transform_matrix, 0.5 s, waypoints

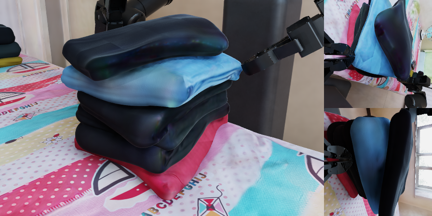R 308 -149 113, 32 86 -41, 94 -35 0, 0. L 229 116 158, 35 -74 -58, -90 -43 1, 0. Camera 856 452 331, -69 -64 -36, -68 73 0
right matrix: 0.145 0.936 0.321 0.308 0.379 -0.352 0.856 -0.149 0.914 -0.002 -0.406 0.113; gripper: 0.000
left matrix: 0.249 -0.905 0.346 0.229 -0.519 -0.426 -0.741 0.116 0.818 0.005 -0.576 0.158; gripper: 0.000

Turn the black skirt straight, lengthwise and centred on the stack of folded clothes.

right matrix: 0.163 0.934 0.319 0.328 0.424 -0.358 0.832 -0.181 0.891 -0.001 -0.455 0.126
left matrix: 0.238 -0.911 0.337 0.247 -0.517 -0.413 -0.750 0.147 0.822 0.005 -0.569 0.196
